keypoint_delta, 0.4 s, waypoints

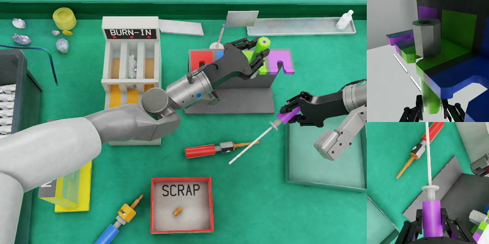R 258 660 289, -57 81 15, -68 -57 46, 26. L 179 567 406, 85 -14 51, -51 1 86, 26. Camera 838, 2 93 38, 100 -2 0

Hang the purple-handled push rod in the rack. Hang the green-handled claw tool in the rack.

R500500500482486512518515488 L500509502513502478487502522
